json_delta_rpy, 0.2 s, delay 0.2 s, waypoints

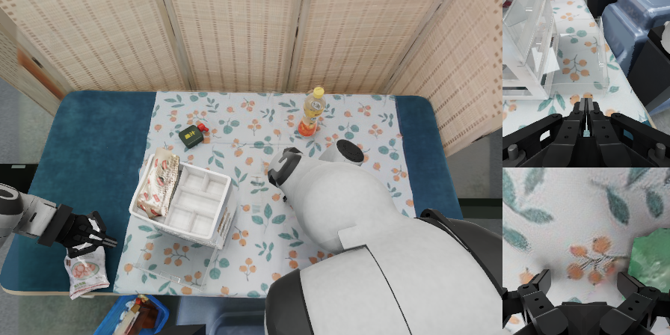R 428 -176 9, -13 24 -96, -71 -70 -8, 80. L 331 355 116, -25 -66 -71, -94 35 0, 2. Camera 203 -28 869, 40 -1 -92, -5 -100 -1

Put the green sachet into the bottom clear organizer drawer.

{"right": {"position": {"x": -29.2, "y": -30.5, "z": 2.7}, "rotation": {"roll": -0.4, "pitch": -1.8, "yaw": 1.5}}, "left": {"position": {"x": 0.3, "y": -0.3, "z": 0.1}, "rotation": {"roll": -0.2, "pitch": -0.4, "yaw": 0.3}, "grip": 0.00}}
